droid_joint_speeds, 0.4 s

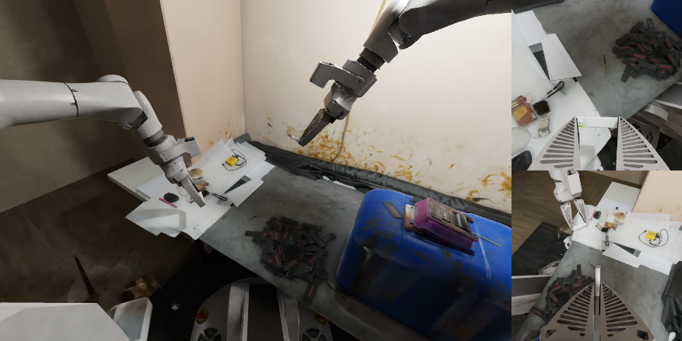R joints 42 -44 -126 -84 65 -31 60, 342 -122 350, 14 47 -87, 98 -20 4, 7. L joints -9 58 102 -91 -44 46 -53, 319 221 148, 11 -32 -94, -92 -40 3, 68. Base. Camera -235 24 615, 84 0 -54, 0 -100 0

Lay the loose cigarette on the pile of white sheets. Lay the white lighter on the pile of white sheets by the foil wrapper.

[-0.31, 0.32, 0.16, 0.06, 0.29, -0.14, -0.43, 0.93, 0.25, -0.10, 0.00, 0.46, -0.02, 0.02, 0.24, 0.46, 0.000, 0.000, 0.000]
